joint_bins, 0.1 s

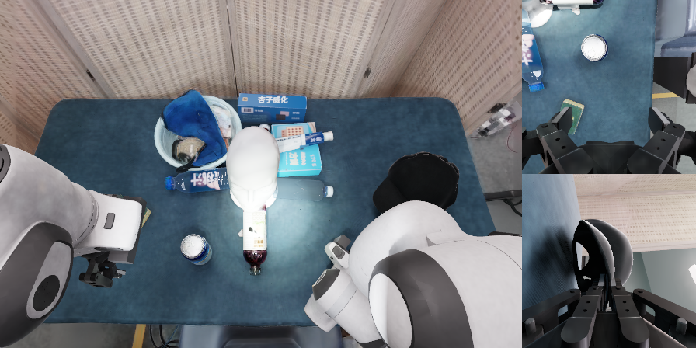R joints 1 36 10 -154 -130 75 51, 456 -361 87, 77 -64 7, -8 2 100, 4. L joints -1 -41 -1 -154 -1 113 44, 326 238 298, -1 0 -100, -100 1 1, 85. Camera 238 -14 857, 40 1 -92, 3 -100 1

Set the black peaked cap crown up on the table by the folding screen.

125 116 127 125 124 152 122 105 128 128 128 128 128 128 128 255
